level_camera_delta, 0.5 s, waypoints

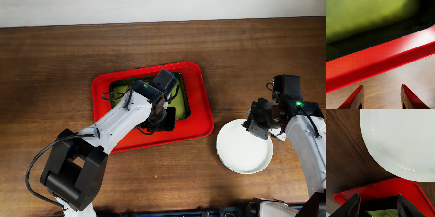R 263 785 270, -22 94 26, -41 16 -90, 37. L 11 820 253, 26 96 -6, 96 -26 -5, 36. Camera 909, 0 93 36, 100 0 0

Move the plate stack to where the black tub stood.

R642479486503527498501 L612484454505490488501
